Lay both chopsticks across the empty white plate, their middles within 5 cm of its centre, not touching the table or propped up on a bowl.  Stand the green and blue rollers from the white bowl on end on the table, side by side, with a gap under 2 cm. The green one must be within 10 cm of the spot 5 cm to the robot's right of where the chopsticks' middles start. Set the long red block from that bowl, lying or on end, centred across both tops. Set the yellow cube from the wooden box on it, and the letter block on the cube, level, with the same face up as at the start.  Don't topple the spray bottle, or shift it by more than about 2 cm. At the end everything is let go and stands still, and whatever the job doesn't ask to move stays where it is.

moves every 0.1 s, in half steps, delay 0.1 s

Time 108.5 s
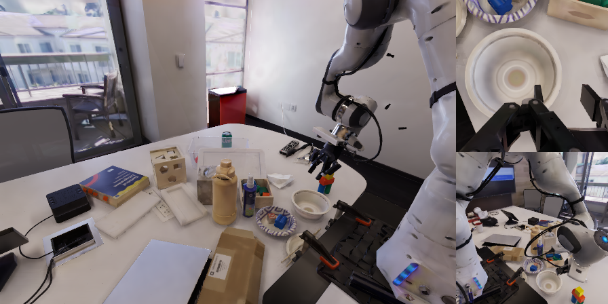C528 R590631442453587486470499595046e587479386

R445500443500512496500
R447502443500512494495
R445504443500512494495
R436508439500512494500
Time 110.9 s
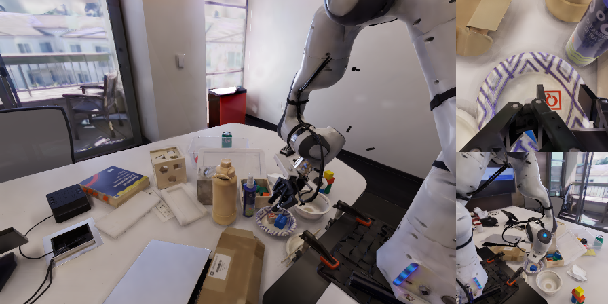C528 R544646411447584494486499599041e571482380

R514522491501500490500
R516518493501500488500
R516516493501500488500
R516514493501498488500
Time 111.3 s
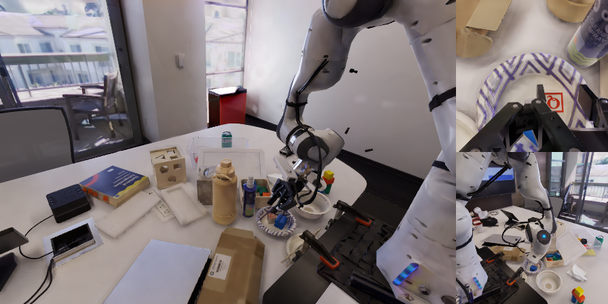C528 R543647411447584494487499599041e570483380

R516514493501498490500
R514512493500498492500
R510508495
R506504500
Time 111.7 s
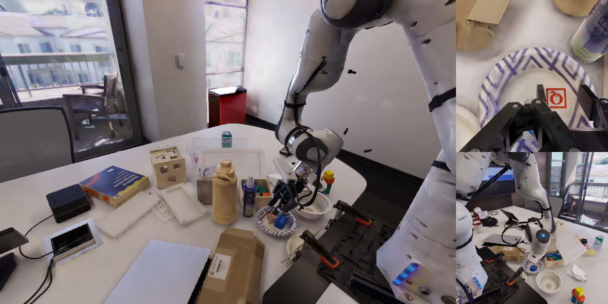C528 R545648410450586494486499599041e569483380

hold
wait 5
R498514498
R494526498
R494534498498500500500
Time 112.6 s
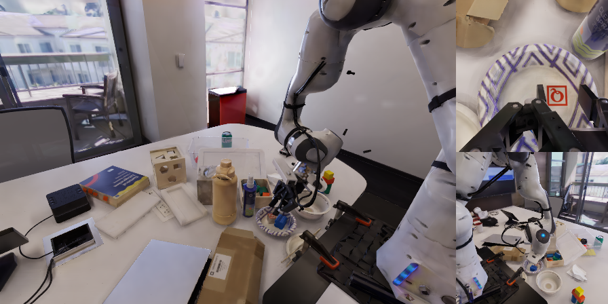C528 R545650410451587494485499599041e568484381

R490538499
R488536499498498502500
R486532499
R486524499
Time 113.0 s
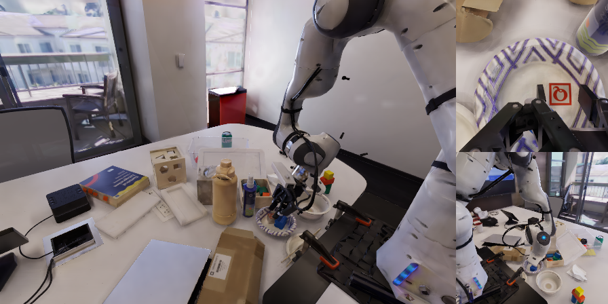C528 R545654410452587493485500599041e566487382

R488522497
R490526495
R490522495
R488520497
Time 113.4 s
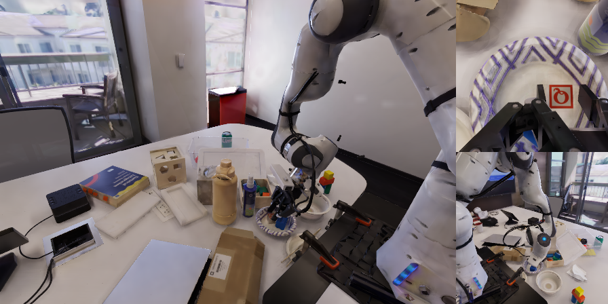C528 R545656410452588492485501599041e565490383

R488516499
R488510499
R488506499
R490504497
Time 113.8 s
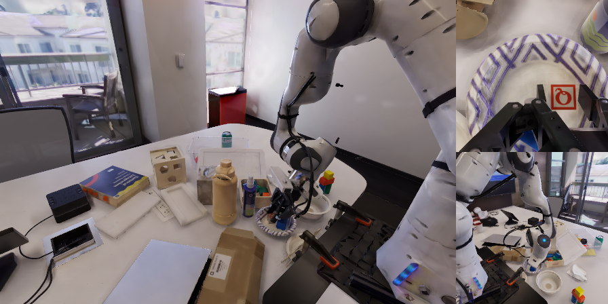C528 R544658410453588492485501599041e564492384

R490502497
R490500497
R490500497
R494500498
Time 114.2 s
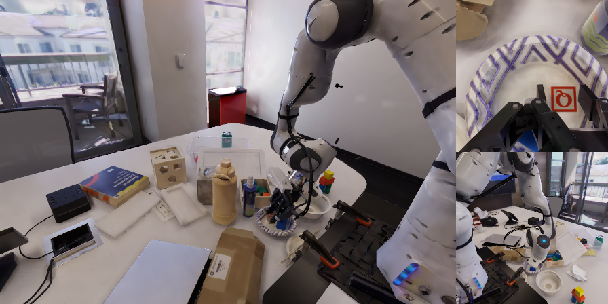C528 R544659410452587492485500599041e564492384

hold
hold
hold
hold
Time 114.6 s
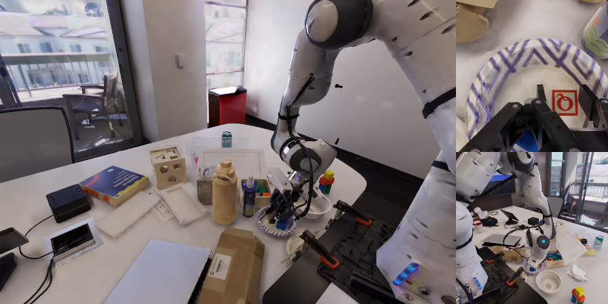C528 R543659409451587492484500599041e564492384

hold
R500500502498502500460
R500500500498502500460
R500500500498502500461
R502500500498502500471
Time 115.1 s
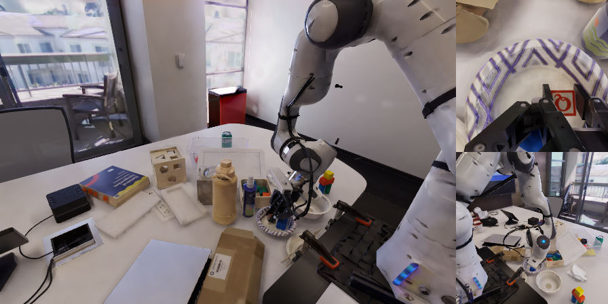C528 R543659409451587492484500599028e564492384

R502500500498502500474
R502500500498502500474
R502500500498502500474
hold
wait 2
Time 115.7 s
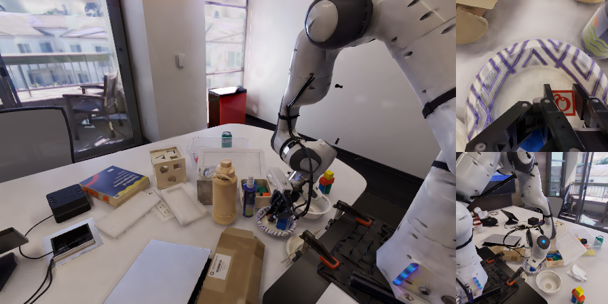C528 R543659410450586492485500599027e564492385

hold
R490482501
R478464501
R495434514500496498490
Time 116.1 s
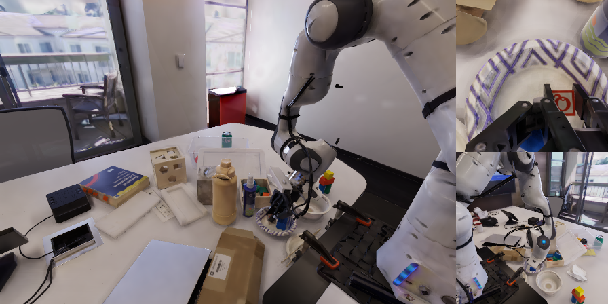C528 R543658410450586492486501599027e565491384

R516404527502492500490
R549388547504490498490
R581382559504490498490
R589394557502492500490
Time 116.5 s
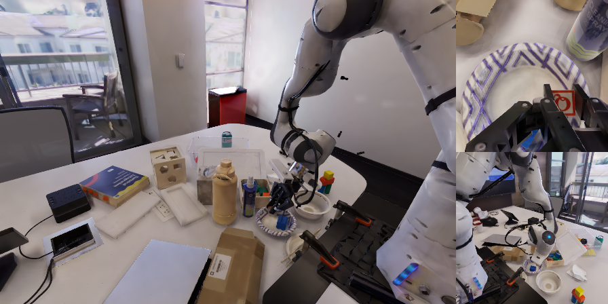C528 R545651415452587489481502598027e568487383

R585410549502494502490
R574424538500494504490
R568436532500494504490
R564442532500494504490
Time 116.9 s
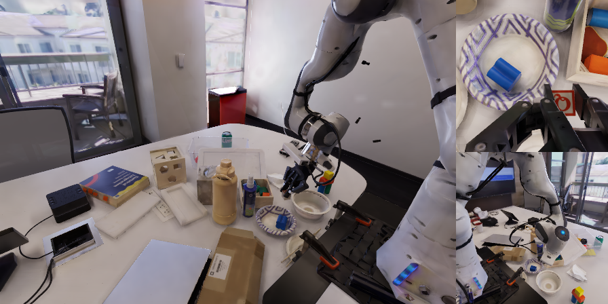C528 R560640425453587489478501598027e577479382

R562446537500494504490
R564446540500494504490
R565448548500494504490
R563450553502494504490
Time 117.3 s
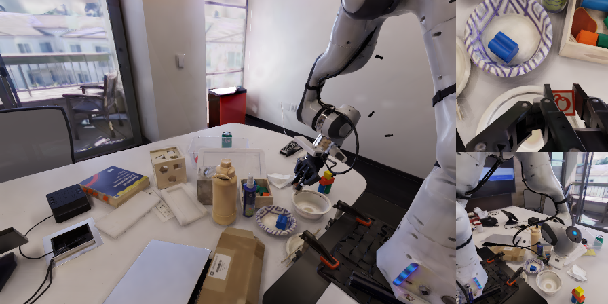C528 R571635430453587487475502597027e582477382

R565452554502494504490
R565456554502494504490
R565458552502494504490
R567462554502494504490
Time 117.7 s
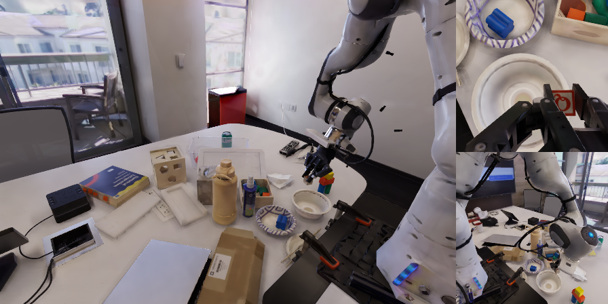C528 R584631437453587486473501596027e587477384

R567464556502492502490
R569470556500492502490
R569476558500490502490
R569482556500492500490
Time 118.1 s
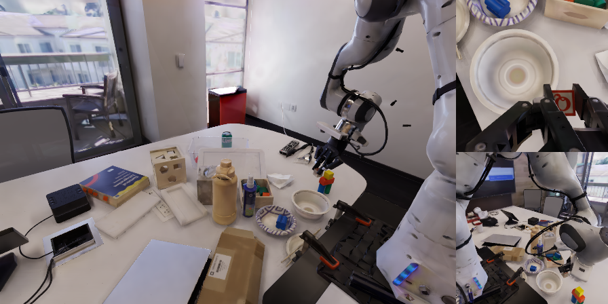C528 R595626444452587485471501596027e592477385

R563488555500492500490
R549492547500492500490
R536502540502490502490
R526510535502490502490e516526527
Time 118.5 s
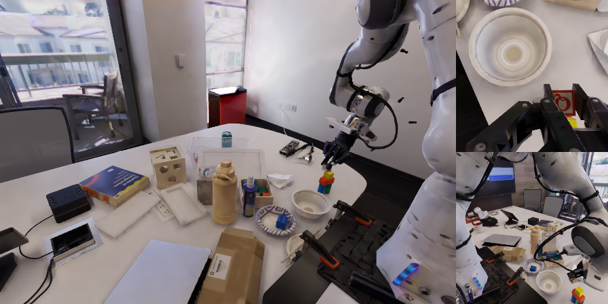C528 R606624450453587484470501595027e596480389

R520514531502490502490
R514514527502490502490
R507512526502490502490
R505508526504490502490
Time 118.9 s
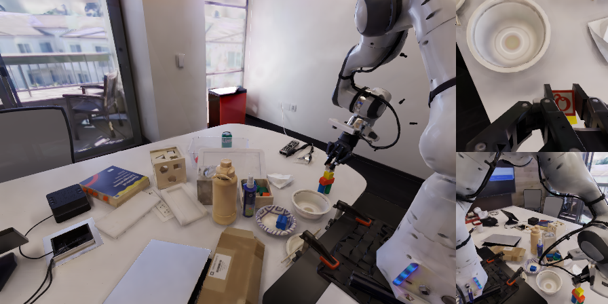C528 R611626453453587483470502595027e598483392

R503506524504490504490
R503506524504490504490
R503504524504490504490
R499502520504490504490
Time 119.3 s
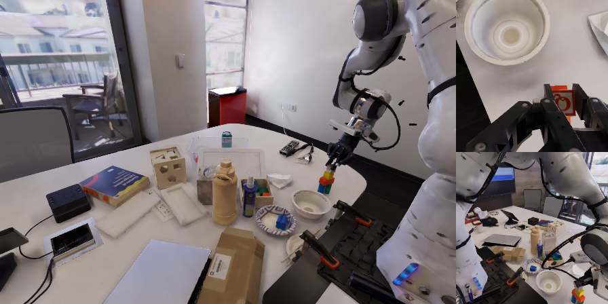C528 R613628454454587482469502595027e598485394

R495498518504490504490
R491496515504492504490
R489494515504492504490
R489494513504492504490
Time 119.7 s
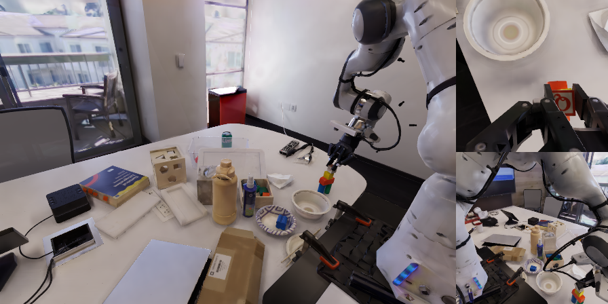C528 R614629455454587482468503595027e599486395

R489494515504492504490
R491494513504494502490
R494496508
R498498502
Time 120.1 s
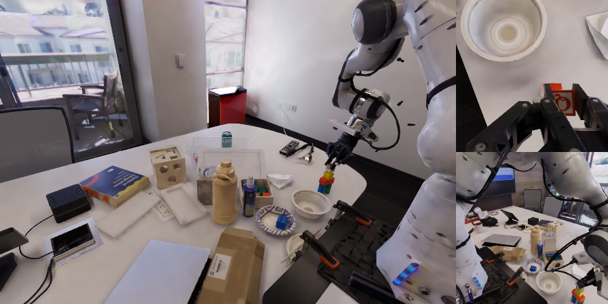C528 R613628456453587482466501594027e599486395

hold
hold
hold
hold
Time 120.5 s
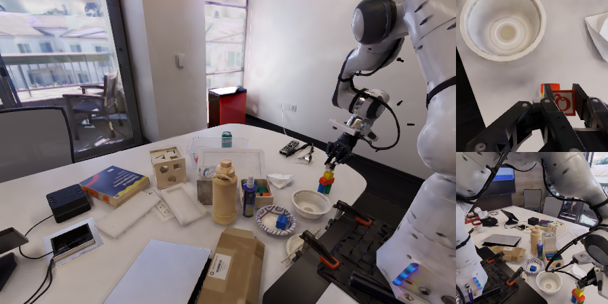C528 R613628457453587482465500594027e599486395

hold
R498506498500496498490
R500512498502492496490
R500514498502492496490
R502518500502492496490
R502516502502496496490
R504514506
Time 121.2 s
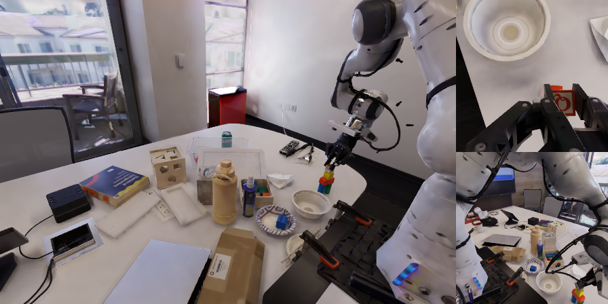C528 R612629455454587480461500592027e599487395

R504512508
R504510508
R504508508502500496534
R504508508504500496534
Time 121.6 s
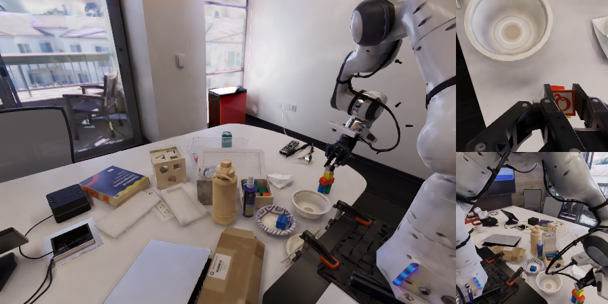C528 R612630455454587480461501592027e598487396

R504506508504500496534
R502506506502500496526
R500504504502500498517
R500502502500500498508
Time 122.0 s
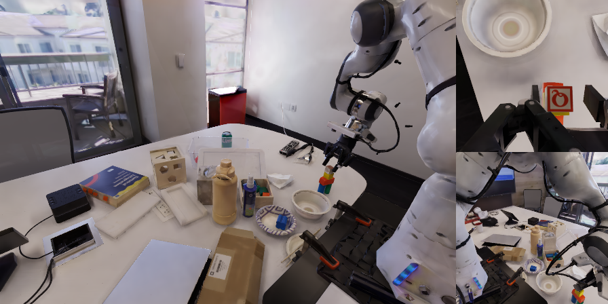C528 R613630456455587481461500592056e598488396

hold
hold
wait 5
R506476502
R510454503
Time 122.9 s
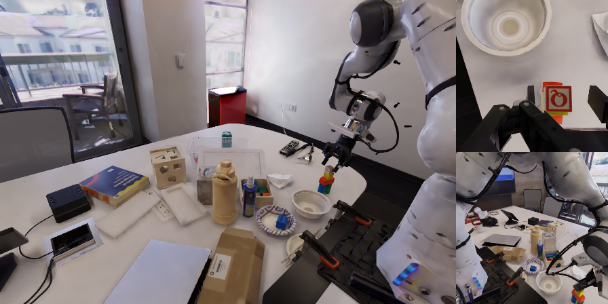C528 R613630456456588481460500592061e598488396

R514418505
R514388505
R512358501498502504509
R510342499496502506509
